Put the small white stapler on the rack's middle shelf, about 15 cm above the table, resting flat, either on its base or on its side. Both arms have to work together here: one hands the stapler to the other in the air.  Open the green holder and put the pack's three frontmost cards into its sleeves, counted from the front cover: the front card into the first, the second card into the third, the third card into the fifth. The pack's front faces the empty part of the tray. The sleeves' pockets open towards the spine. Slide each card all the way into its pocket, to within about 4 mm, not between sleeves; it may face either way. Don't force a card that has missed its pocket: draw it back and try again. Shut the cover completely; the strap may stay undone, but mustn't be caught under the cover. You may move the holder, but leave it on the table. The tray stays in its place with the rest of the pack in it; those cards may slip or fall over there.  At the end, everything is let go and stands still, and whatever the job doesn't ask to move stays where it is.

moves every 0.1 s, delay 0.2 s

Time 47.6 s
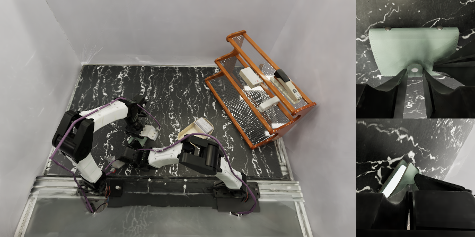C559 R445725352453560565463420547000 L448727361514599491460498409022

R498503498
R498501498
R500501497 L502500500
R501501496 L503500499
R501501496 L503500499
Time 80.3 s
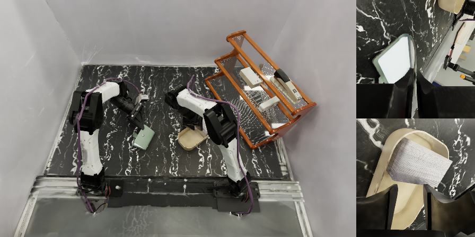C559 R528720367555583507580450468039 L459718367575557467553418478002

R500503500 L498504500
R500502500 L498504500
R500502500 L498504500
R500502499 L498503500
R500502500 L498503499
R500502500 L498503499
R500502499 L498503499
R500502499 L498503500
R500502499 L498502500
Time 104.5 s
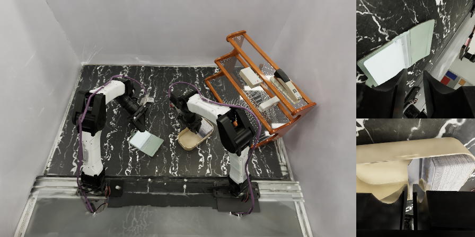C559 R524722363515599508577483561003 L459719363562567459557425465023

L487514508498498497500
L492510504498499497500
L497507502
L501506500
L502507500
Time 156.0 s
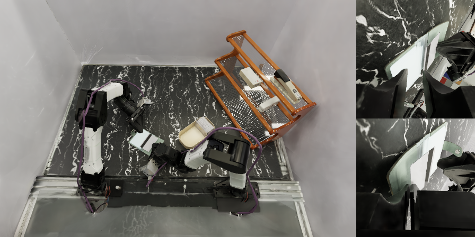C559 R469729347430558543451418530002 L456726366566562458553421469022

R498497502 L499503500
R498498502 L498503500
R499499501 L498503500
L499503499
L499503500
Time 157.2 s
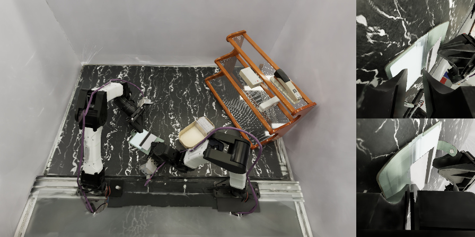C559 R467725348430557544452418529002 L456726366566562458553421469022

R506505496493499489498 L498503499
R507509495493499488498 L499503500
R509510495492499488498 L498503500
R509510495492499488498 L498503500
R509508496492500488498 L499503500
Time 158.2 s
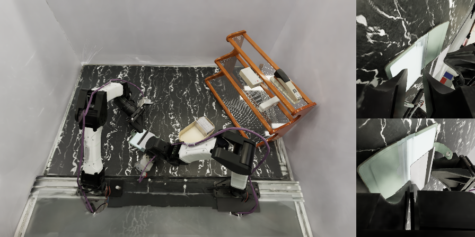C559 R465722348439569539440428534002 L456726366566562458553421469022

R512515495492501491498 L499503500
R511515495493501493498 L498503500
R510514496494501494498 L498503500
R509513496494501495498 L498503500
R508512496495501496498 L498502500
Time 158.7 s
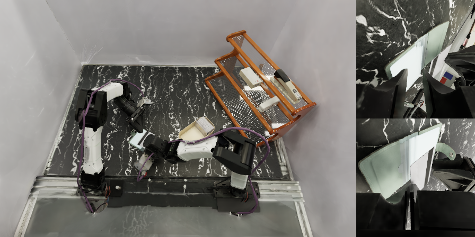C559 R466722348443573537436432536002 L456726366566562458553421469022

R508512497495501496498 L499503500
R507511497496501497498 L499503499
R505509498497500497498 L498503500
R503507498 L498503500
R502505499 L498503500
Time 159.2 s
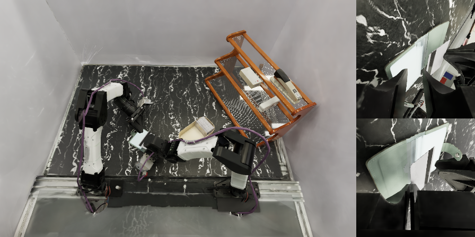C559 R467724347445576535435435539002 L456726366566562458553421469022

R501504500 L499503500
R500503500 L499503500
R500503500 L499503500
R500502500 L498502500
L499503500
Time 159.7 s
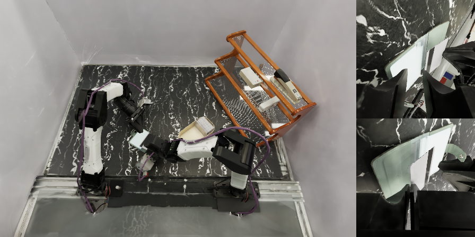C559 R468725347446577534434436539002 L456726366566562458553421469022

L499503500
L498503500
R500501500 L498503500
R500502500 L499503500
R500503500500500499498 L499503500
R500504500 L498502500
R500503500 L499503500
L499503500
L498503500
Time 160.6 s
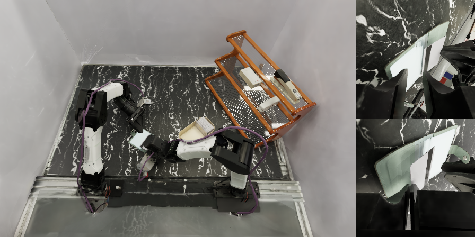C559 R468726347447578533433437540002 L456726366566562458553421469022

L498503500
L498503500
L499503500
L499503500
L498503500
L498503500
L499503500
L499503500
L498503500
L498503500
R500500500 L499503500
L499503500
L499502500
L498503500
L499503500
L499503500
L498503500
L499502500
L499502500
L499503500
L498503500
L499502500
L498503500
L499503500
L499503500
R501502500 L499502500
R501503499 L498503500
R501503499 L498503500
R501503499 L499503500
R501502500 L499503500
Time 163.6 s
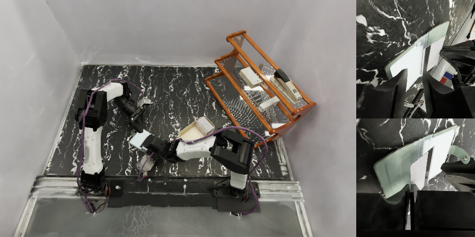C559 R468726347446577533434437539002 L456726366566562458553421469022

R501502500 L498503500
R501502500 L498503500
R501502500 L499503500
R501502500 L498503500
L499502500
L499502500
L499503500
L498503500
L498503500
L499502500
R501502499 L499503500
R501503499 L498503500
R501502500 L498503500
R501502500 L499503500
R501502500 L499502500
R501502499 L498503500
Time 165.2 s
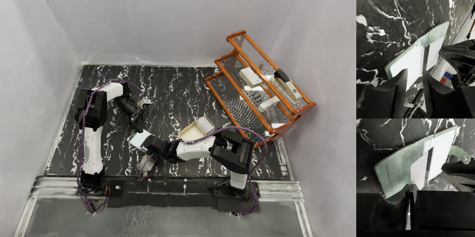C559 R468727347446577534434436539002 L456726366566562458553421469022

R502502499 L499503500
R502502500 L499503500
R502502500 L499502500
R502502499 L499503500
R501502499 L499502500
R501502499 L499502500
R502502500 L498502500
R502502500 L498502500
R501502500 L499502500
R502502499 L499503500
R503502500 L498502500
R504502500 L499503500
R505502500 L499502500
R505501500 L499502500
R505501500 L499502500
R505501500 L499503500
R505501500 L498502500
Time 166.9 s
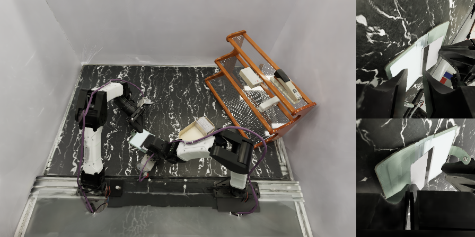C559 R468727347445577534434436539002 L456726366566562458553421469022

R505501500 L499502500
R505501500 L499502500
R504501500 L498502500
R504501500 L499502500
R504501500 L499502500
R504501500 L499502500
R504501500 L499502500
R503501500 L498502500
R502501499 L499503500
L499503500
L499502500
L499502500
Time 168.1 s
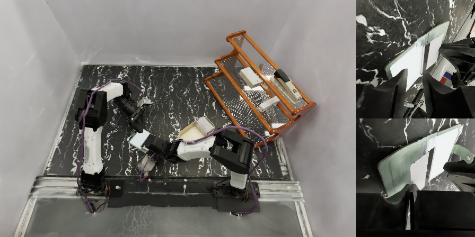C559 R469727347447577534433437539002 L456726366566562458553421469022

L499502500
L499502500
R500499499 L499502500
R500500499 L499502500
L499502500
L498502500
R498499499 L499503500
R498499500 L499502500
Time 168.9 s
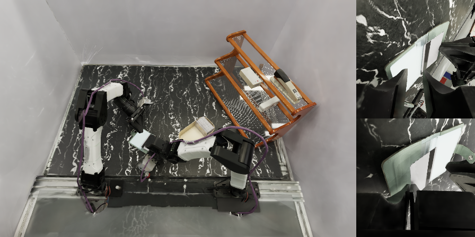C559 R470728347447578534433437540002 L456726366566562458553421469022

R498499500 L499502500
L499502500
R498499500 L498502500
R498499500 L499502500
L499502500
L499502500
L499502500
L499502500
L499503500
L499502500
R498500501 L499502500
R497500501 L499502500
R497500501 L499503500
R496501502 L499502500
R495501502 L499502500
R494501503 L498502500
R493501503 L499502500
R493501503 L499503500
R493501503 L499502500
R493501503 L499502500
R493501503 L499502500
R494500502 L499502500
R494499503 L499502500
R495496503 L499502500
R495494503 L499503500
R495492503 L499502500
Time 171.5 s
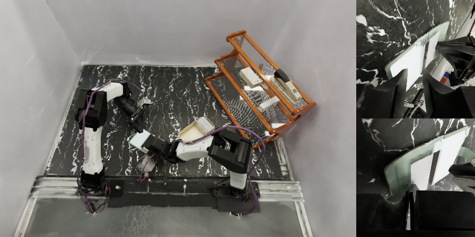C559 R469730347448579532432439541001 L456726366566562458553421469022

R495492503 L499503500
R495492503 L499502500
R495492503 L499502500
R495493503 L499502500
R496494502 L499503500
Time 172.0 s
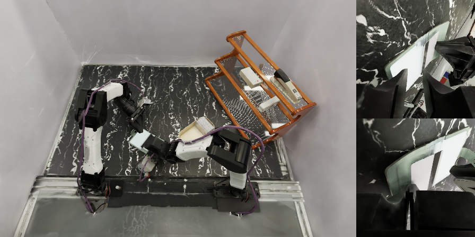C559 R469730347448579532432439541001 L456726366566562458553421469022

R498496501 L499502500
R498498500 L499503500
R499499499 L499502500
R498499498 L499503500
R498499497 L499503500
R497499496 L499503500
R497499495 L499502500
R497499496 L499503500
R498499497 L499503500
R498499497 L499502500
R498499497 L499503500
R497499497 L499503500
R498499497 L499503500
R499500498 L499502500
L499503500
R504503499 L499502500
R509507497498501495500 L499502500
R510508497498501495500 L499503500
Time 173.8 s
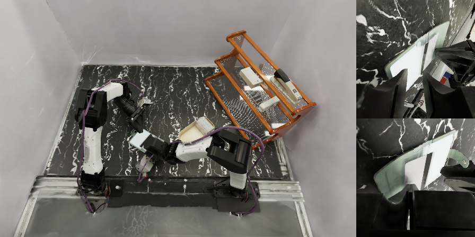C559 R466727347443575534436433538000 L456726366566562458553421469022

R510508497497500495500 L499503500
R509507497498500495500 L499502500
R507506497498500496500 L499502500
R504503498 L499502500
R502501499 L499503500
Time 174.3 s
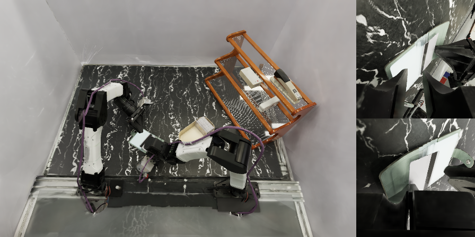C559 R468729346446577534433437539000 L456726366566562458553421469022

L499503500
R499498500 L499502500
R498498500 L499503500
R498498500 L499503500
R498498500 L499503500
R498498500 L499503500
R499498500 L499502500
R499498501 L499502500
R498498501 L499503500
R501497500501501502500 L499503500
R503497499501501503500 L499503500
R506496500502501504500 L499502500
R506495501503501506500 L499503500
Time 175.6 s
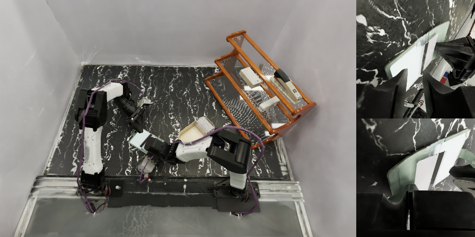C559 R470730346447578533433438540000 L456726366566562458553421469022

R505495505504501507500 L499503500
R503495509505501508500 L499502500
R503495513505501509500 L499502500
R503496514506501508500 L499502500
R503495514505500507500 L499502500
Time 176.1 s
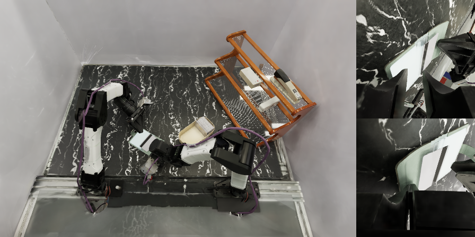C559 R472730345443574535437433539000 L456726366566562458553421469022

R503495514505500506500 L499503500
R503495513505500506500 L499502500
R502495512505500506500 L499502500
R500496511504499504500 L499503500
R498496510503499503500 L499503500
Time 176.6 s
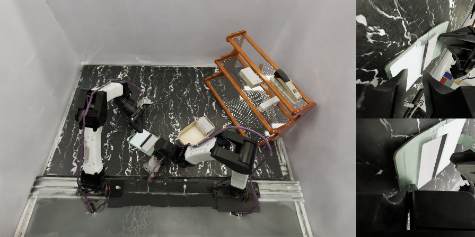C559 R474730349439569539442427537000 L456726366566562458553421469022

R497496509503499502500 L498503500
R496497506502499502500 L499503500
R495497505502498502500 L499502500
R496497505502499502500 L499502500
R496497505502499502500 L499503500
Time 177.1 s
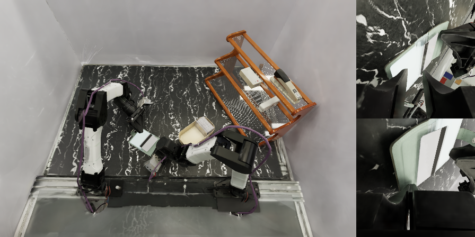C559 R475729350438568540443426537000 L456726366566562458553421469022

R496498504 L499503500
R497500502 L499502500
R498501501 L499502500
R499503500 L499502500
R500503500 L499503500
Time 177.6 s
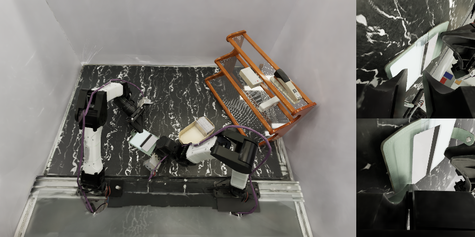C559 R474728351436565541445424534000 L456726366566562458553421469022

R501503500 L499503500
L499502500
L499503500
L499503500
R499500501 L499502500
R497500502 L498502500
R496500503 L498503500
R495499504 L499503500
R494498505 L499502500
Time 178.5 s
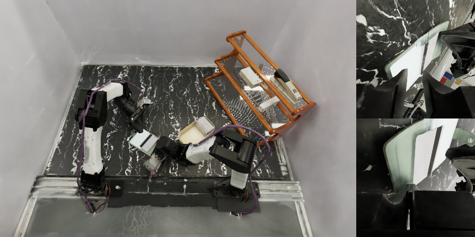C559 R474729352437566541444425535000 L456726366566562458553421469022

R493497505 L499502500
R493498504 L499502500
R493498504 L499503500
R494498504 L499503500
R495498504 L499503500
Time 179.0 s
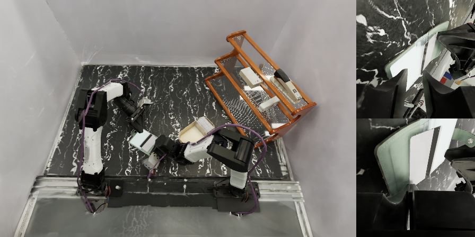C559 R472729353437566541444425535000 L456726366566562458553421469022

R496498503 L499503500
R497499501 L499502500
R498499500 L499503500
L499502500
L499503500
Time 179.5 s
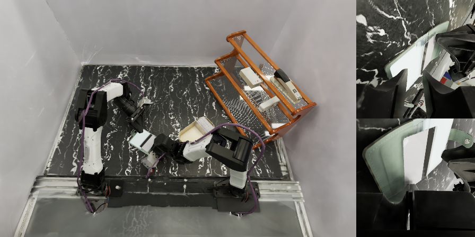C559 R471729354436565541445424535000 L456726366566562458553421469022

L499502500
L499502500
R501502499 L499502500
R501502499 L499503500
L499503500
L499502500
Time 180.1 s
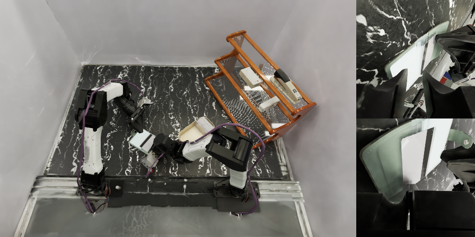C559 R471729354437566541444425535000 L456726366566562458553421469022

L499502500
L499503500
R499496500500499499514 L499503500
R499493500499499499509 L499503500
R503492497497500495508 L499503500
R508492494495500492500 L499502500
R510492494496500493500 L499502500
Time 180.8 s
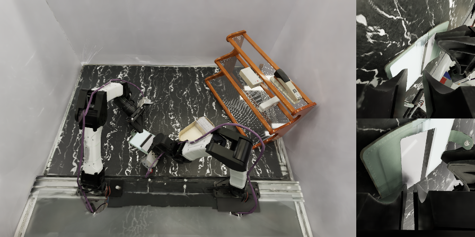C559 R470729354438568540442426535009 L456726366566562458553421469022

R511492492495500493500 L499502500
R511493492495500493500 L499503500
R509493492495501493500 L499503500
R507495494495501494500 L499502500
R507496494496501495500 L499503500
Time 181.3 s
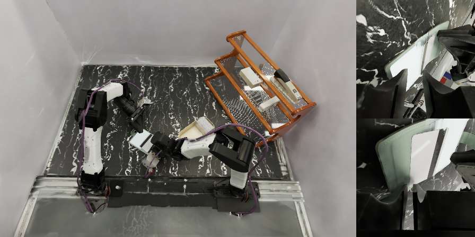C559 R473730352446577535434436539009 L456726366566562458553421469022

R505498496497501497500 L499503500
R504500497497501499500 L499502500
R503499497 L499503500
R503499497 L499503500
R502499496 L499503500
